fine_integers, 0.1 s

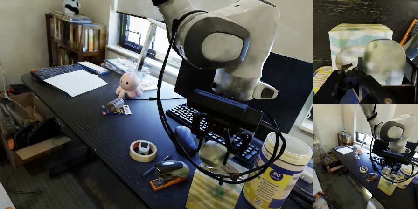R 495 -355 169, 1 -2 -100, -10 99 -2, 63. Camera 59 -482 483, 72 54 -43, 65 -75 15
49470,-35457,16930,-1634,31265,-263,6345

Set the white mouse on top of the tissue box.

50021,-36689,16315,-1494,31368,-46,2375
